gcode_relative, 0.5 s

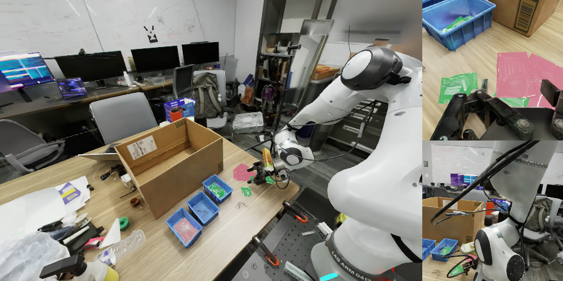R 465 -115 29, 62 54 -57, 68 -74 3, 75. Camera 99 395 738, 65 -47 -59, -62 -79 -5

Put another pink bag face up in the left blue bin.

G91 G1 X0.2 Y-0.3 Z-0.3 A0.0 B0.0 C0.0 S75.7
